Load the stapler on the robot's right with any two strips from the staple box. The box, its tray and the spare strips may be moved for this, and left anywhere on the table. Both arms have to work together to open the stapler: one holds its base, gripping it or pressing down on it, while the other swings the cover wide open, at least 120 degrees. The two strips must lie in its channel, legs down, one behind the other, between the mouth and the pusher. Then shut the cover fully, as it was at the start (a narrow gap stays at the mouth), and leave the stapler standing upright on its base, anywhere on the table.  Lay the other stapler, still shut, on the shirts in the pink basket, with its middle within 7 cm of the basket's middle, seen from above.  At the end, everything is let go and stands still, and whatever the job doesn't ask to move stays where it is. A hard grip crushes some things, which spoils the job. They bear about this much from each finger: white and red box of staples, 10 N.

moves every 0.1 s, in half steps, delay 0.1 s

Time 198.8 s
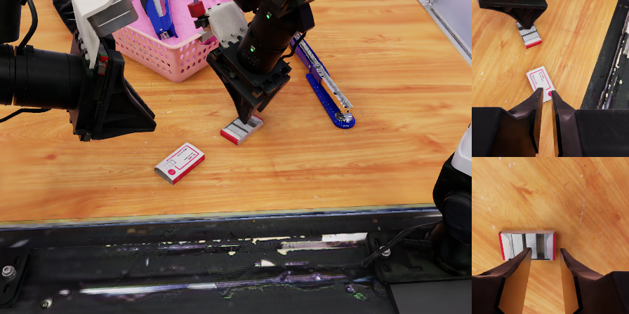C547 R504605372467590528565500576033 L474579341580544540545499411008

R506524496494500496500
R506524494494500496500
R508524495494500496500
R508522495494500496500
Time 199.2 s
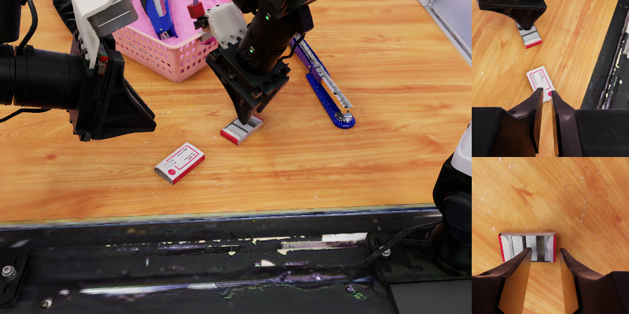C547 R504606372467590528565500576033 L474579341580544540545499411008

R506516496
R504510498
R504510498
R504510498
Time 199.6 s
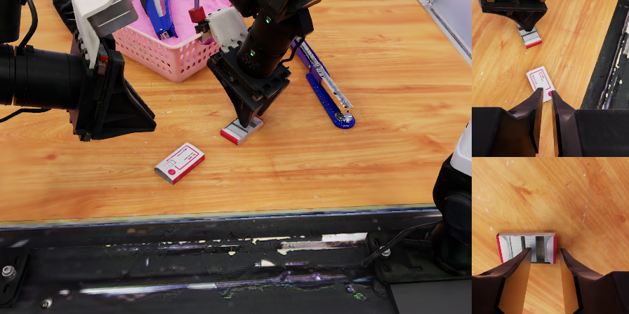C547 R504607372467591526565501576033 L474579341580544540545499411008

R504510498
R504510498
R504510498
R504510498
R504508498
R504510498
R504510498
R504510498498500496494
R504510498498500496494
R504508498498500496493
R506508500
R506508500
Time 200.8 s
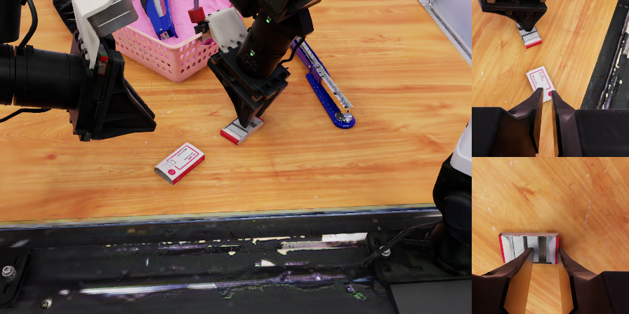C547 R504607372466591525564502577028 L474579341580544540545499411008

R506508500
R506508498
R506508498
R506508498
R506508500
R506498498
R506488498
R506478500
R506466498
R506466498
R504468502
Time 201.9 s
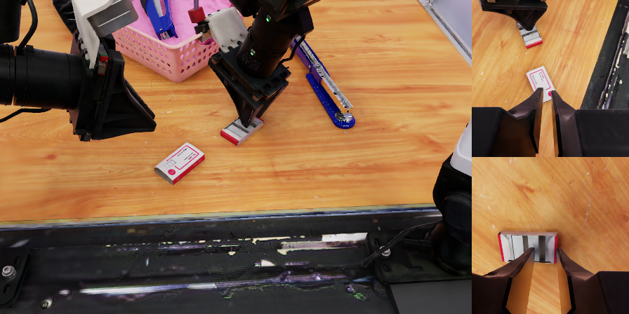C547 R505606371468592524564502577026 L474579341580544540545499411008

R500468506
R495468510506502500500
R493468511506502502500
R493466513508502503500
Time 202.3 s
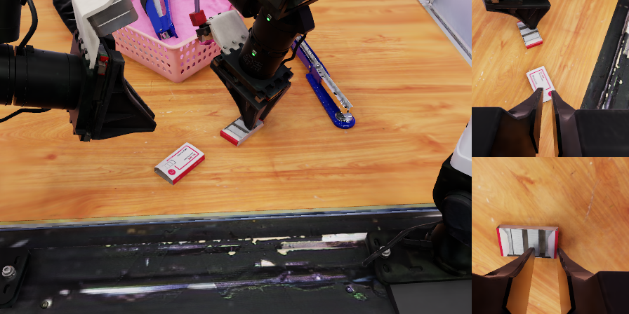C547 R506606370470593522564502577026 L474579341580544540545499411008

R493470511508502503500
R495476508506500502500
R498482502
R498490502
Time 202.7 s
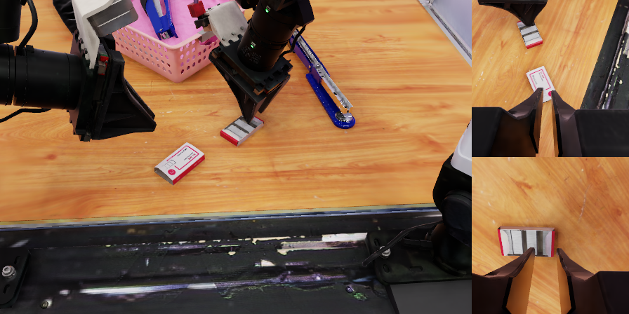C547 R505603372469592525565501576026 L474579341580544540545499411008

R498496500
hold
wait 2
R494502494500502500491
R493502489500502500491
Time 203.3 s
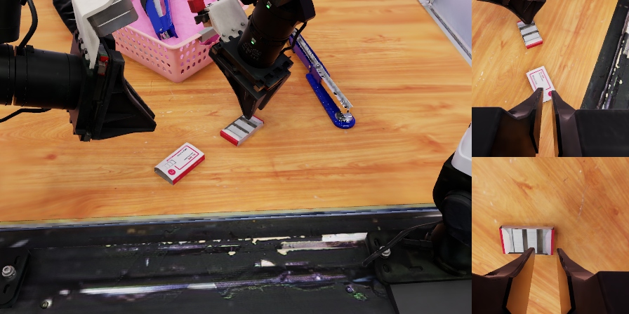C547 R505602372469592526565501576025 L474579341580544540545499411008

R489502485500504500493
R485502481
R488502479
R489502481
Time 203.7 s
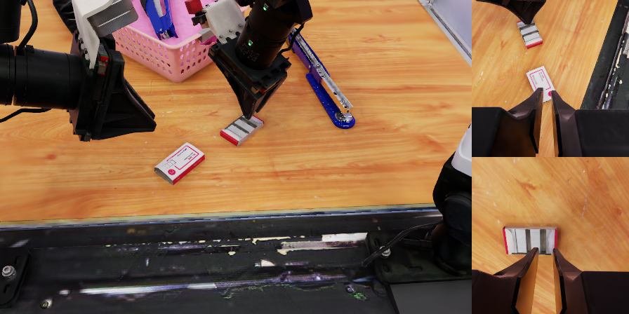C547 R504602371470592526565500576017 L474579341580544540545499411008

R491502483
R493504485
R495506488
R499506490
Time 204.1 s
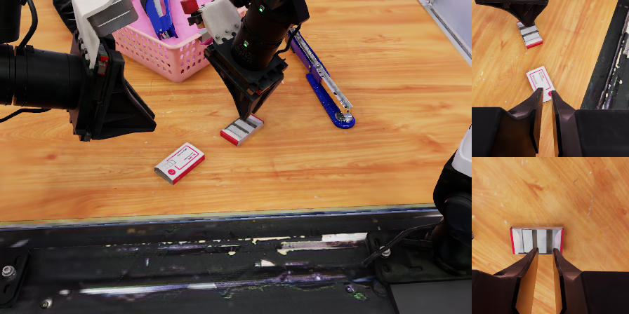C547 R503602370469591527565500576017 L474579341580544540545499411008

R499506490
R499506490
R499506490
R501506492
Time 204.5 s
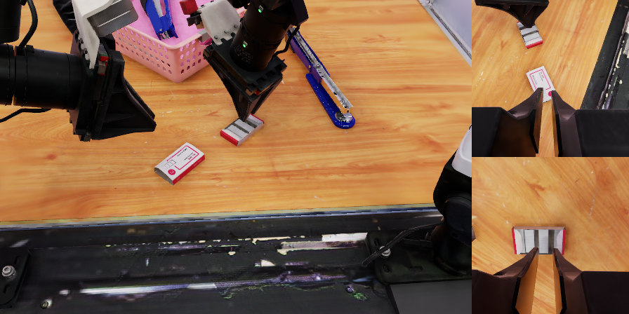C547 R502602369469591527566500575017 L474579341580544540545499411008

R504506496
R504506496
R504504498
hold
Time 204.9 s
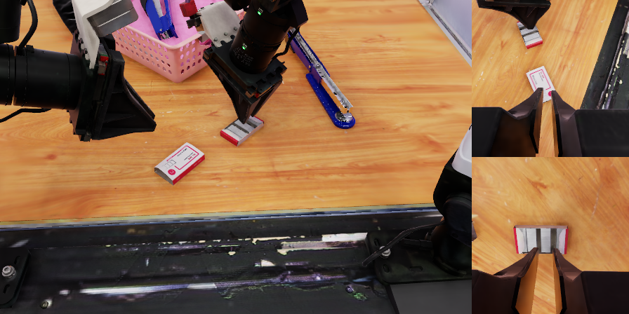C547 R503603368470592526566500575017 L474579341580544540545499411008

hold
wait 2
R500510502
R498516502
R500520502
